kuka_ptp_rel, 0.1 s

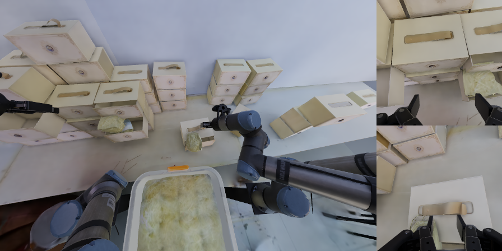R joints -31 -85 -130 -23 82 52, 412 -127 205, 40 38 -84, 15 -93 -35, 42. L joints -44 -52 -110 -87 71 43, 366 541 435, 47 2 -88, 1 -100 -2, 88. Camera 89 17 785, 49 -6 -87, -5 -100 4

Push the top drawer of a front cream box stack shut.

R: PTP_REL {A1 0.61, A2 3.57, A3 -3.71, A4 0.41, A5 1.33, A6 0.97}
R: GRIP(42.2)
